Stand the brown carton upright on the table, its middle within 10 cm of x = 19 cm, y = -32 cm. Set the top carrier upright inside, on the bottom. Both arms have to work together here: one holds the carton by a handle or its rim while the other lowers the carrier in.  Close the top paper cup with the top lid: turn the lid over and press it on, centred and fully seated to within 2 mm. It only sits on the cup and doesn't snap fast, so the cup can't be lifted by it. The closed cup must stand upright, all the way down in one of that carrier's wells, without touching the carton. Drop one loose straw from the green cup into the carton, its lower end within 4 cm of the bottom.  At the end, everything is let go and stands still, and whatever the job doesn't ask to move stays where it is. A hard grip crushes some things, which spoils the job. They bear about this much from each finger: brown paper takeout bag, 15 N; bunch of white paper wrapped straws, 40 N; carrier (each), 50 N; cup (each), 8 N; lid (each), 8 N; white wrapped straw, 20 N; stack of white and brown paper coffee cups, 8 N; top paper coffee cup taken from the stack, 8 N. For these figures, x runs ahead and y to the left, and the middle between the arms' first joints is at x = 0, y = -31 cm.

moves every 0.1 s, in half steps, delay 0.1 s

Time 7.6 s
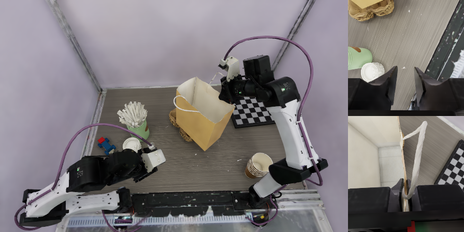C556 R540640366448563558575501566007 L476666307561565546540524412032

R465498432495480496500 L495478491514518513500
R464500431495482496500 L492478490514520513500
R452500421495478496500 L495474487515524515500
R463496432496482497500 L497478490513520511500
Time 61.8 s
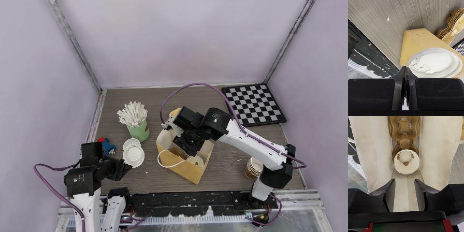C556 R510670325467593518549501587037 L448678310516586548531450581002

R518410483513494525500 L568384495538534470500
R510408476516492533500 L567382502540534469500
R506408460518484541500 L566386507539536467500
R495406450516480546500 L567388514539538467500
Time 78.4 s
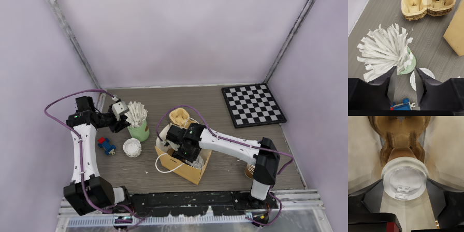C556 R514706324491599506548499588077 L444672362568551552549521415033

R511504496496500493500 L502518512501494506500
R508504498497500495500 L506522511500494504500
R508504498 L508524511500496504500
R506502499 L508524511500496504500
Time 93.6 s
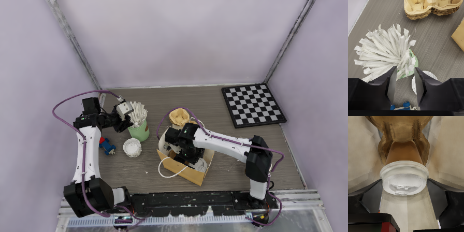C556 R519709321506600496548501588081 L446676364566552554551522417033

R494496501
R487492505
R483490507501500506500
R478490510503500510500
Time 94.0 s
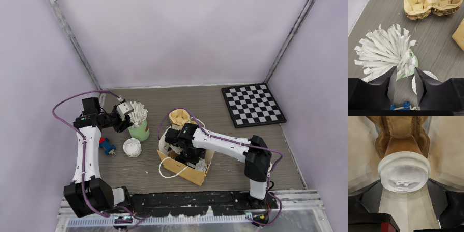C556 R521709320510599494548500588081 L446676364566552554551522417033

R478490510504500511500
R475490509505500513500
R475490509506500515500
R475490509506500515500
R475490509505500513500
R476490511505500513500
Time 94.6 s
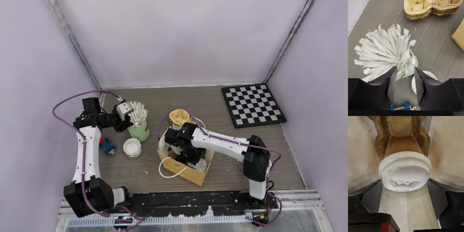C556 R521709320512599493548500588081 L446676364566552554551522417033

R478492510505500513500
R485496506503500510500
R491498500501500506500
R496496500
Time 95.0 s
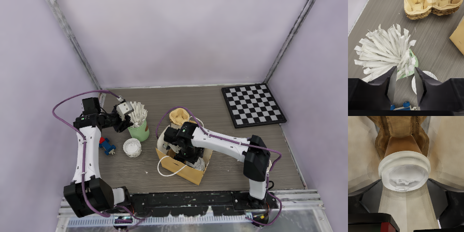C556 R519708321508600495548500588081 L446676364566552554551522417033

R499496498
R502496499
R501496497
R501496497
R501496497
R502496499
hold
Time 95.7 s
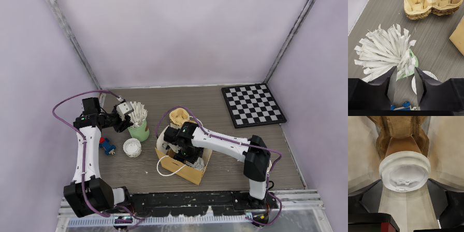C556 R518708321506600496548501588081 L446676364566552554551522417033

hold
hold
hold
hold
R500486500504500503500 L500500500500500500473
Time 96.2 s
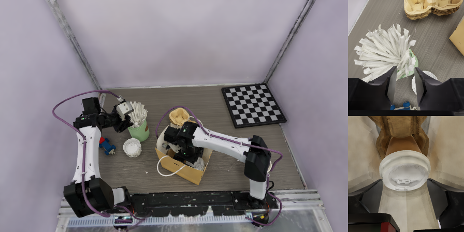C556 R518707321506600496548501588081 L446676364566552554551522417033

R496472502507500508500 L498500501501500502473
R488458507510498515500 L498500501500500500481
R477448512514498522500
R470440516516496525488 L500480496
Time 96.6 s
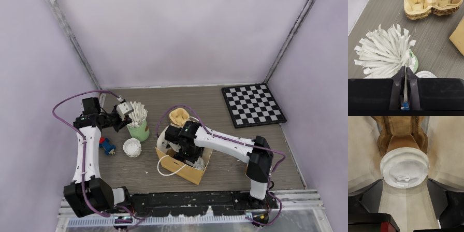C556 R518704322502600498548501588081 L446676364566552554551522417004

R469440515513494525488 L500460491500498500500
R473434513512492523473 L500434487499484498500
R475432509512490521482 L499410485500470496500
R484412504512492523476 L498388476500456491500
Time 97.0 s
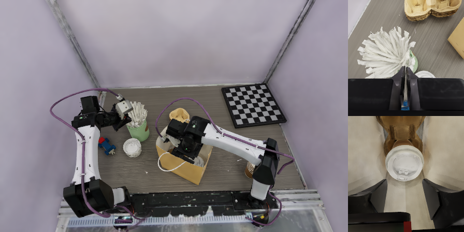C556 R514694324488599505546501589059 L446672364565552555552522418004

R491392496512494523488 L499366464500448488500
R497372490514496526486 L496350459501440486500
R504362486514498529494 L493350458500436484500
R515366485516498533500 L490356457498434483500
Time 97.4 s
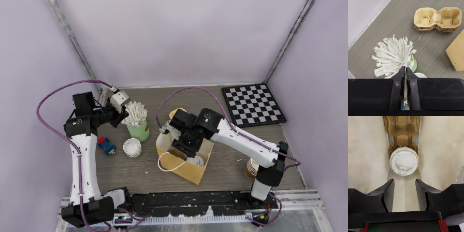C556 R511677325472595513544500590038 L448652360555548568568521430004

R520372487516500533500 L485362460497432481500
R539412497512508523500 L479380461497438481500
R553448510508516514500 L474402464496444484500
R566482521503524505500 L470422466494450485500
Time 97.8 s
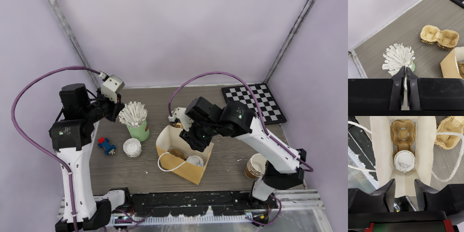C556 R514656324455586522544500590036 L449629354541541581584518448004

R550502525500522500500 L475448475494460489500
R550512529499526498519 L473450467497464481500
R555516534499530498519 L473452458497466474500
R554518536499532498514 L474448457499470473500
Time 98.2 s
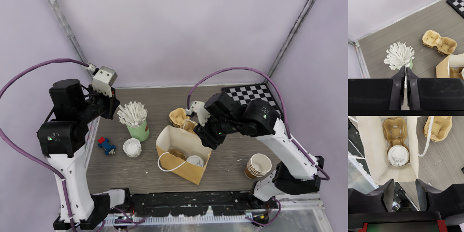C556 R525652326454585528552500585047 L448620350532540586591511460004

R561510542501536502520 L473452455500474466500
R564506542504536503519 L477464453498482458500
R546510539503528501513 L485480465495488462500
R549510544503530501514 L503474464499496460500
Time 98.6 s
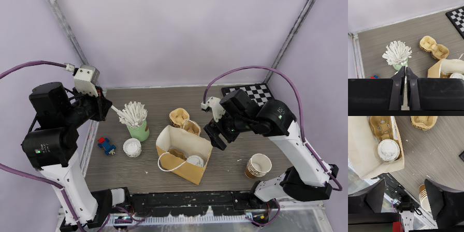C556 R537652329459584535565501576073 L442614344526537589596497473004

R552510545503530501513 L519464460505502459500
R556514549500532500510 L516460459507502459500
R561510549503532501500 L531458456508510461500
R560508547504528503500 L557454450510524460500
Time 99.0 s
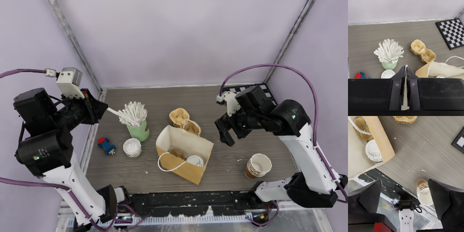C556 R548652334464583542577500564086 L441611340529532590595478477004

R534510536501518502500 L580460454511542471500
R512510530501508502500 L586470462510550481500
R487510523 L568478474509540491500
R480512522 L559486479507536496500
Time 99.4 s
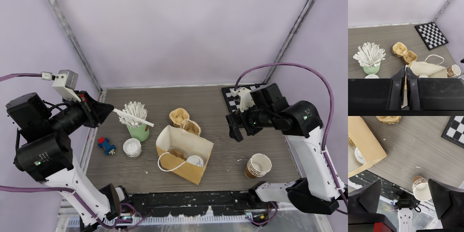C556 R557652336469582547584500554086 L450607334548524585586467461004

R483512523 L545490487508528498500
R483512523 L540490490509528500500
R485512522 L533488493509522500500
R487508518 L525486496510518501500
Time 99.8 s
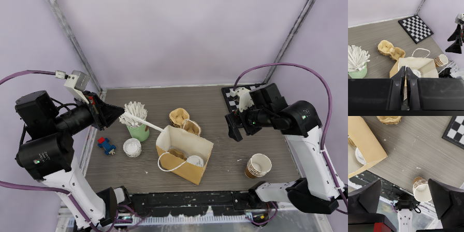C556 R556652337468582547584501555086 L458607331562522575577465446004

R491506512 L521488497510516501500
R496502505 L518490499507514501500
L518490499508512502500
L518490499508512502500
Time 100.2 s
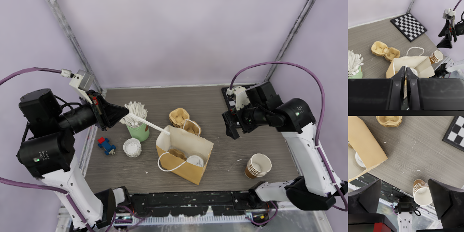C556 R554653340468582547583501555086 L462606330569521569572466439004

R503500496 L513490500508510502500
R503500496 L505492504508504502500
R503500496 L501492506507500501500
R503500496 L500492504507500501500
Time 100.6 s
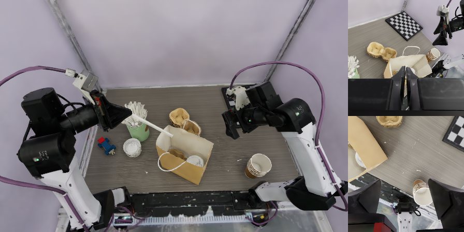C556 R554653340468582547583501555086 L464606329573520566568467435004

R503500496 L498492505507500501500
R503500496 L499488503507500501500
R503500496 L499490503507498501500
L500490500505498502500
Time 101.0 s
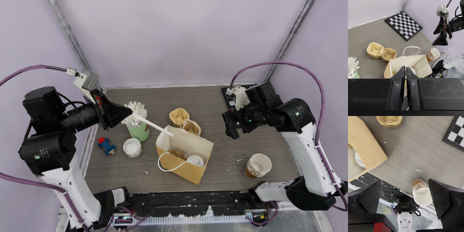C556 R554653340468582547583501555086 L464606330573520565568467434004

L498494501
L498496501
hold
hold
